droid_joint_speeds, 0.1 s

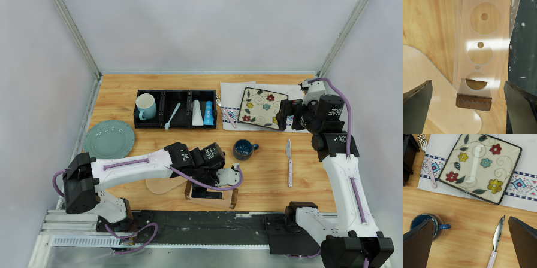R joints -1 56 58 -30 -12 -4, 311 -277 271, 86 20 -46, 21 -98 -3, 84. L joints -68 85 66 -46 7 27, 113 5 132, 2 -43 -90, -99 10 -7, 84. Camera -167 10 952, 50 2 -86, 1 -100 -1

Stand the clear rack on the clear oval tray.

[0.00, 0.00, 0.00, 0.00, 0.00, 0.00, 0.00, -0.06, 0.10, 0.05, -0.03, 0.00, 0.03, 0.00]
